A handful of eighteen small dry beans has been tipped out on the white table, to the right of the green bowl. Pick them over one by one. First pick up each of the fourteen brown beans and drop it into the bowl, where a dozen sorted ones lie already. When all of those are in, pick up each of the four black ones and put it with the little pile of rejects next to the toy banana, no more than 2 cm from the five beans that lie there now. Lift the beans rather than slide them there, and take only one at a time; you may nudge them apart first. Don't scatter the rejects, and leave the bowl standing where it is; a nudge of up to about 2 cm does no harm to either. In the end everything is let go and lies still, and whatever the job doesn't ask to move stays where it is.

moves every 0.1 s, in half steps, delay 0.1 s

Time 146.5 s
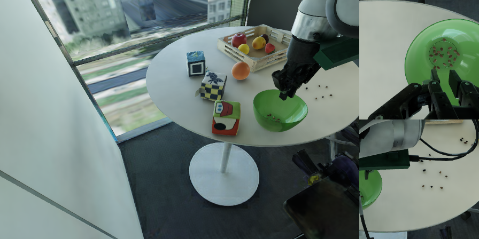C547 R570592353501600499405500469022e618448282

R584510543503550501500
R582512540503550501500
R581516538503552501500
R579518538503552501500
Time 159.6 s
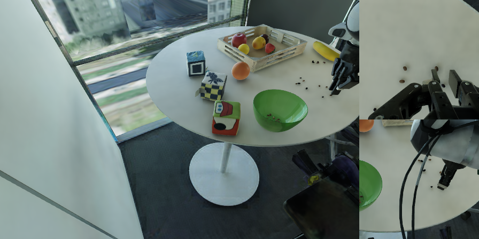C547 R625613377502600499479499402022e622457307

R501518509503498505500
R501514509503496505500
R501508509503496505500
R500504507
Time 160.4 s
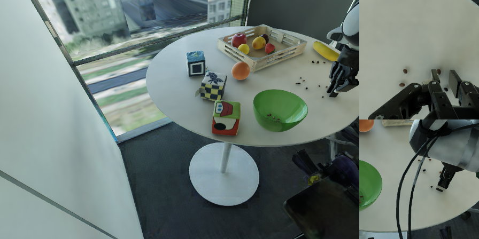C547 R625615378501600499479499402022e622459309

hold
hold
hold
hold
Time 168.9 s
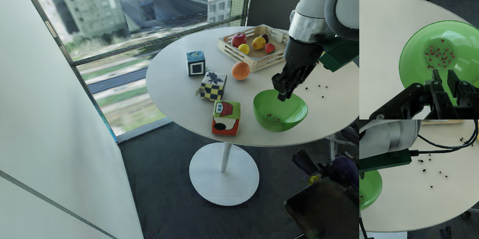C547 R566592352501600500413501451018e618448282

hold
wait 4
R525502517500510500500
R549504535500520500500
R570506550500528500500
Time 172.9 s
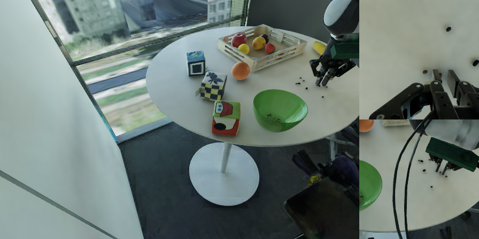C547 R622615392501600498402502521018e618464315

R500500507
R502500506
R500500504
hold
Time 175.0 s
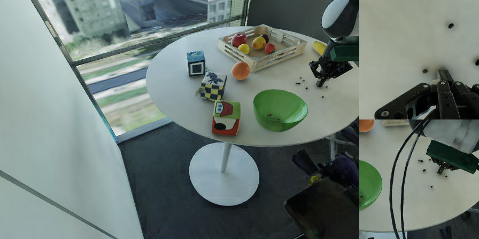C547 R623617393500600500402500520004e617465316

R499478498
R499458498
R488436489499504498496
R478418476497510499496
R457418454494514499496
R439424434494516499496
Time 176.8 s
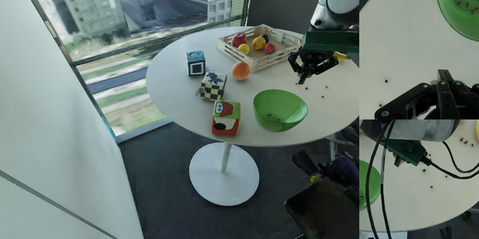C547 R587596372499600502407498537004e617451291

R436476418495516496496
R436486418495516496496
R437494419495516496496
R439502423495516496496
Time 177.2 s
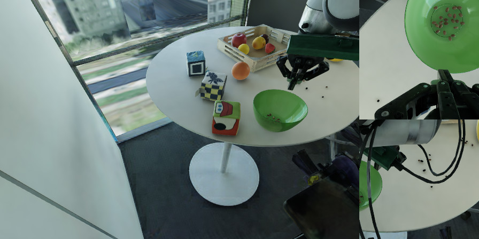C547 R575594363499600501409498542004e617449286

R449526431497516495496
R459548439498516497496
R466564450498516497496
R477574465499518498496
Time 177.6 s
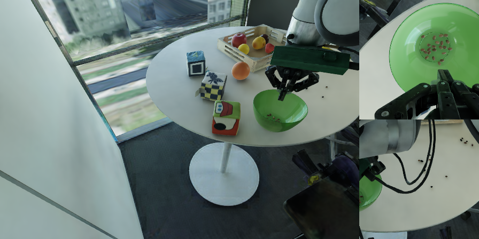C547 R566597354499600500412499547004e614450286

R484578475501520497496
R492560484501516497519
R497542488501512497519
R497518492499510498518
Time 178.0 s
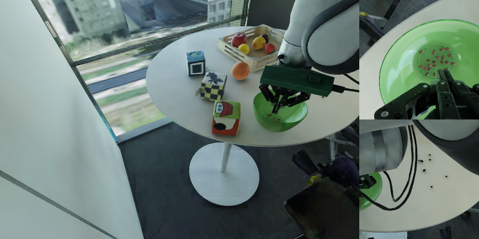C547 R564606351500600500414500552009e607453290

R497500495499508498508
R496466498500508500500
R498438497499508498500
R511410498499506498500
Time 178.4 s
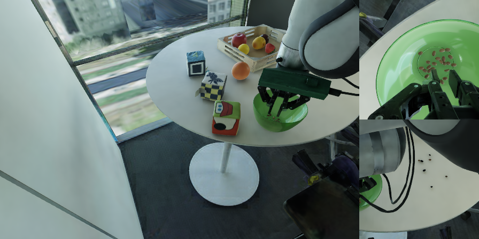C547 R563607352499600500415499553022e607453290

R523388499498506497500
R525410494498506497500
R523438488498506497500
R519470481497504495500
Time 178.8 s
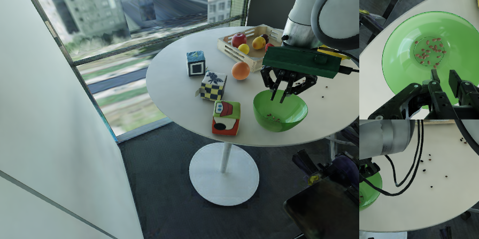C547 R564594354498600501416498553022e614449285

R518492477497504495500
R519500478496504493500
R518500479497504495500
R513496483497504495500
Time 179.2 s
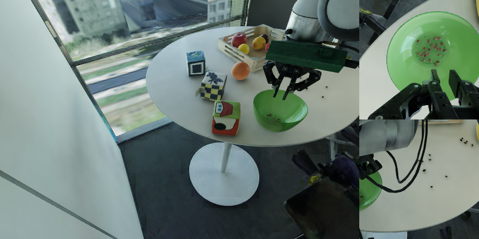C547 R565593354499600500416499554022e616448283

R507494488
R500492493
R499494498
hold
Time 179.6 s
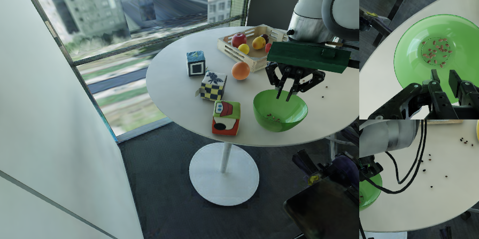C547 R566592352500600499416501555022e617448282

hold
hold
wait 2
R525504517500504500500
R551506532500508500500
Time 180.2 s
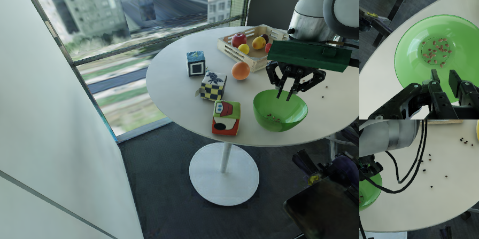C547 R566592352500600499417501555022e618448282

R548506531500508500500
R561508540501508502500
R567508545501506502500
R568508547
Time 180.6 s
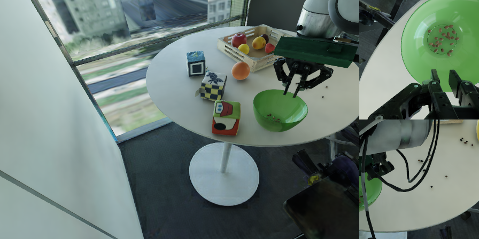C547 R573592356501600499420501561022e619448283

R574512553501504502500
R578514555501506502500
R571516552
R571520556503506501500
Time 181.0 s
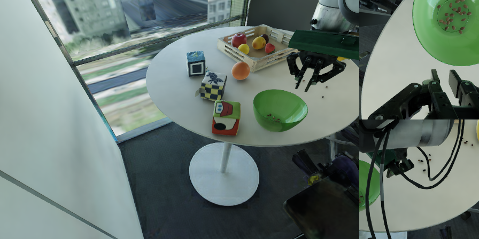C547 R585592362501600499423502564022e621448284

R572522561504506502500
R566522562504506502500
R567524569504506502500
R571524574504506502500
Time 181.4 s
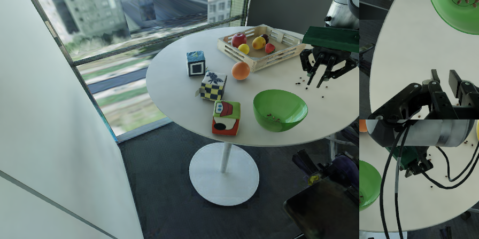C547 R596594367501600498427502568022e622449287

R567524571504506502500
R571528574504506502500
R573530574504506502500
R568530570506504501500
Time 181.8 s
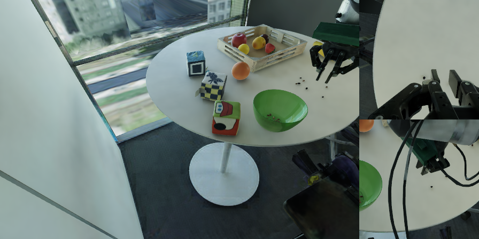C547 R607596374500600498431502572022e621450291

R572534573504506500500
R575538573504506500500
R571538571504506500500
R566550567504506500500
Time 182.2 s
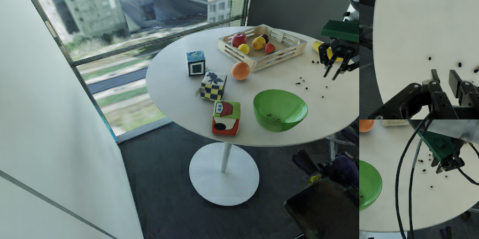C547 R617598380500600498435502576022e621452297

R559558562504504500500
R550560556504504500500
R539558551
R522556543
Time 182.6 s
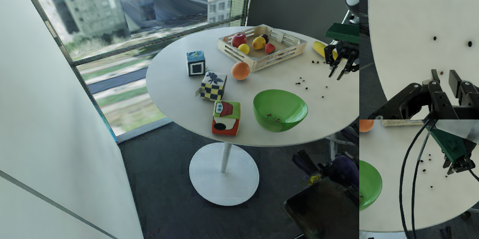C547 R626604385501600497438503579022e619456304

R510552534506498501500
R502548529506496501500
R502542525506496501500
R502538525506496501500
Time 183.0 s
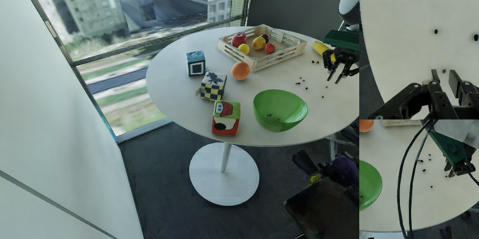C547 R628609387501600497439503579022e618459309

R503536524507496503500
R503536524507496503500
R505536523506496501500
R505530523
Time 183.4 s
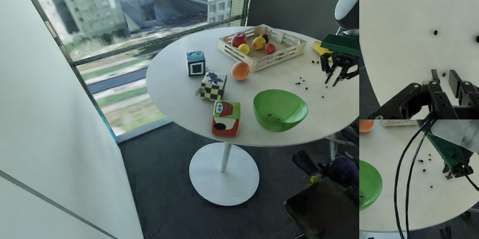C547 R628612387501600497439503579022e617461311

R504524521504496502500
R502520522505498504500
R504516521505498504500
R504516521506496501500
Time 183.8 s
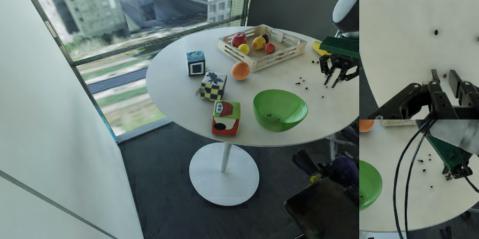C547 R628613388501600497439503579022e617462312

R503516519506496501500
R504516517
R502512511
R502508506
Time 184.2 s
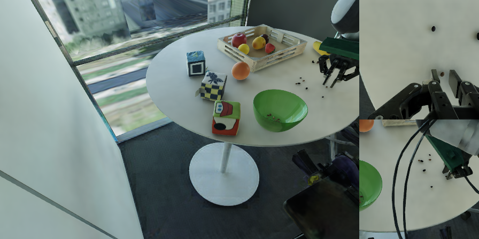C547 R628615390500600499438501578022e617463314

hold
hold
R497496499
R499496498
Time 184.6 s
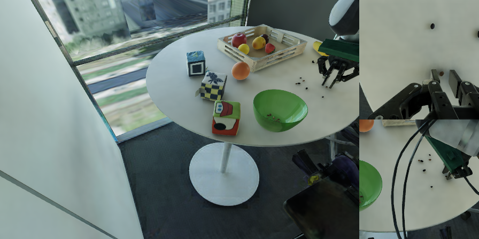C547 R628616390500600500437501578022e617464315

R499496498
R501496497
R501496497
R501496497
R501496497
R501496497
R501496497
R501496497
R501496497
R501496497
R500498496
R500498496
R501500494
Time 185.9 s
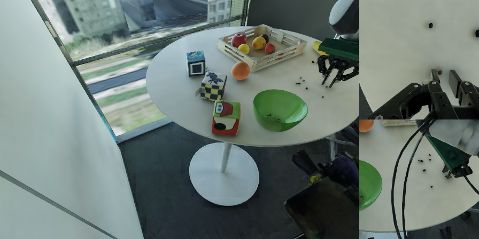C547 R628615391500600500437500578022e617464315

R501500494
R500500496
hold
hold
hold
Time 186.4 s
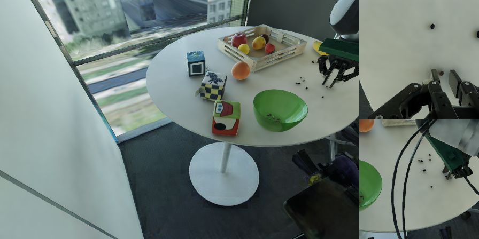C547 R628615390500600500438500578022e617464314

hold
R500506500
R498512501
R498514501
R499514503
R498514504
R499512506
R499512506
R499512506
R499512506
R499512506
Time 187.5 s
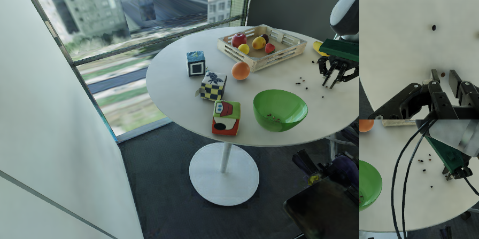C547 R628616389500600499438501578022e617464315

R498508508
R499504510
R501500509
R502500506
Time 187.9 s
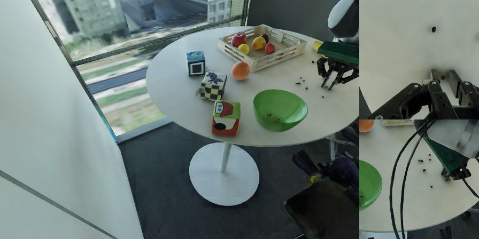C547 R628617390500600499438501578022e617465315

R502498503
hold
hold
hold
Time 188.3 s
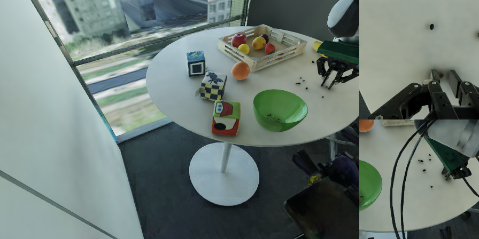C547 R628617391500600500438500578022e617465316

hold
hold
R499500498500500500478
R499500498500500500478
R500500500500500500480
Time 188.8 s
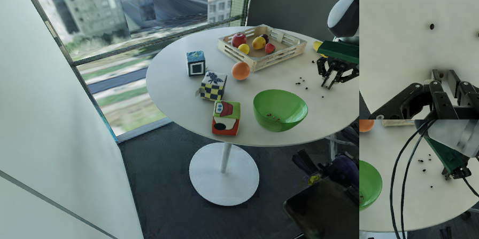C547 R628617391500600500438500578015e617465316

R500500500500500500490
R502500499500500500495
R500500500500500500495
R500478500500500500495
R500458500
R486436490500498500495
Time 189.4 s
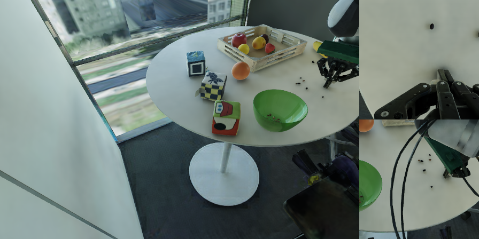C547 R628617391500600500438500578005e617464315

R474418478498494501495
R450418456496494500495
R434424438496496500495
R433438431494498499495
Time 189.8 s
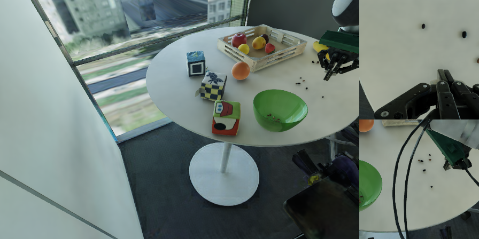C547 R625608392500600502434498575005e617460310

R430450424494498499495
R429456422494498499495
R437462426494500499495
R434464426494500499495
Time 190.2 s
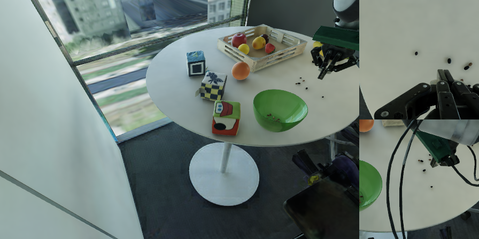C547 R613602385500600502431498573005e617455301

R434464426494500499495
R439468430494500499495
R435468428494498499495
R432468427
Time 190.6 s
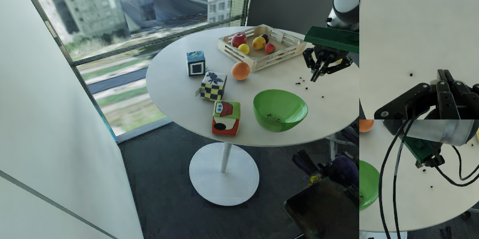C547 R602599378499600502429498571005e617452295

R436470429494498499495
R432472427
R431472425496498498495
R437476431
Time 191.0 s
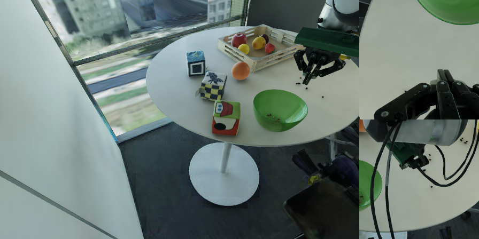C547 R591596371499600502427498568005e618450290

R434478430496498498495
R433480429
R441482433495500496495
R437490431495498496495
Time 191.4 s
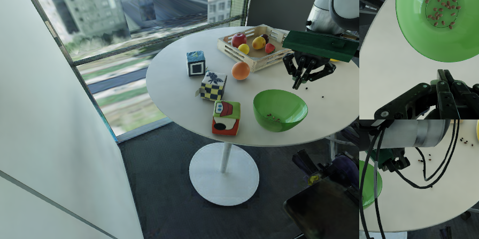C547 R580594364499600502425498566005e618449286

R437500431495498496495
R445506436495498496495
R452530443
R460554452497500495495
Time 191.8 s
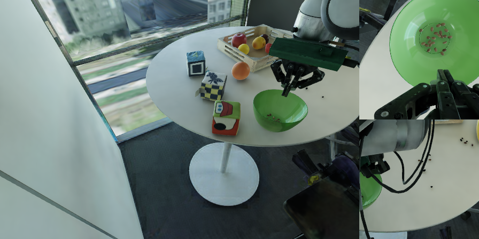C547 R569594357499600501423498563005e616449285

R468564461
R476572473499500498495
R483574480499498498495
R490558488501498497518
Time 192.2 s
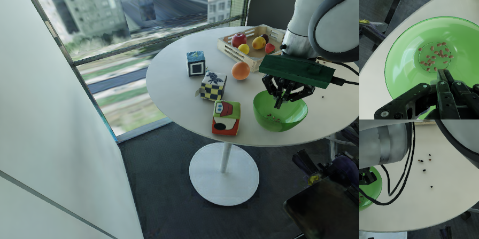C547 R564602351499600500421500562005e610451287

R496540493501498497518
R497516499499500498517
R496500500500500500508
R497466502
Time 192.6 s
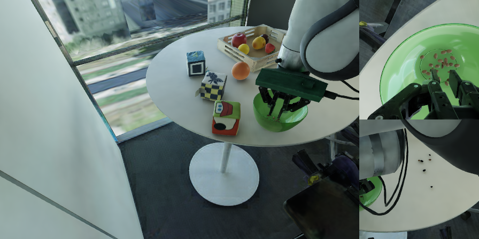C547 R564608350500600500421501561023e606453290

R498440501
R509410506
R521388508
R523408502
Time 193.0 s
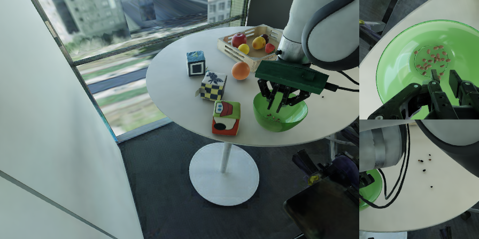C547 R563602353499600501420499560023e609452288

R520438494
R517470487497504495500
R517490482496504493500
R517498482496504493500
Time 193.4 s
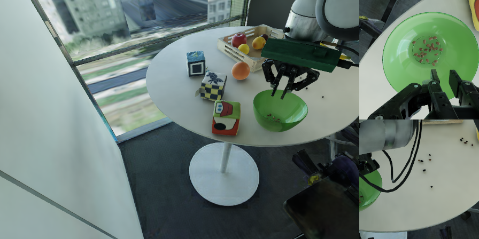C547 R563592355497600501420497560023e616449283

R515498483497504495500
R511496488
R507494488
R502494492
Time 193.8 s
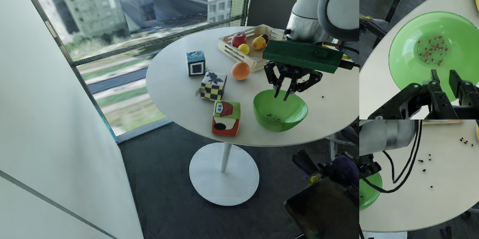C547 R565593353500600500421500561023e616448283

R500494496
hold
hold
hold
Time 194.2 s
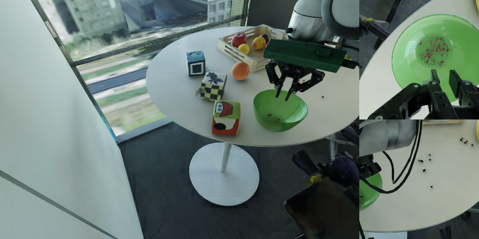C547 R566592352500600500421500561023e617448282

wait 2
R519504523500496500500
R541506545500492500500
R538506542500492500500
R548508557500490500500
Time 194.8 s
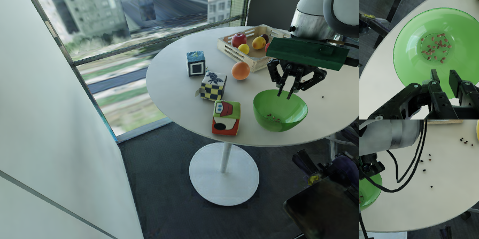C547 R568592354500600500421500561023e618448282

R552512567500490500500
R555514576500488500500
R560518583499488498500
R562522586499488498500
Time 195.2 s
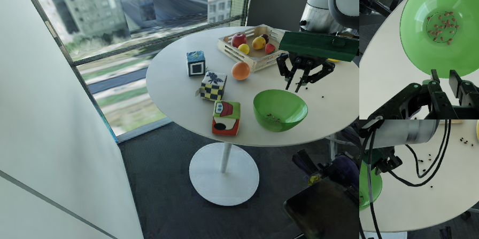C547 R577592362500600500419500559023e619448284

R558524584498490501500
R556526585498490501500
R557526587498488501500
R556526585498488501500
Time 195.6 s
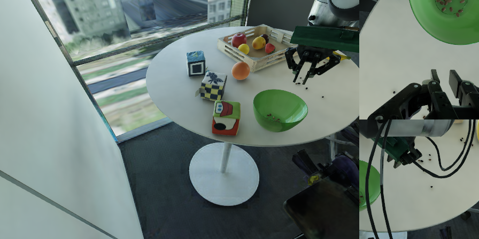C547 R587593372500600500417500556023e618450289

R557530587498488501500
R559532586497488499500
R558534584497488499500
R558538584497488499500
